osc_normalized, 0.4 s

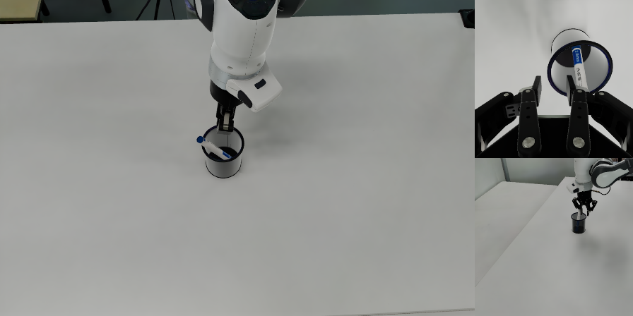R 636 83 127, 0 -13 -99, 100 -1 0, 36. Camera 1066 116 852, -43 0 -90, -3 100 2

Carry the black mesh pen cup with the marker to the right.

[-0.013, -0.003, -0.003, 0.043, 0.000, 0.008, 0.20]
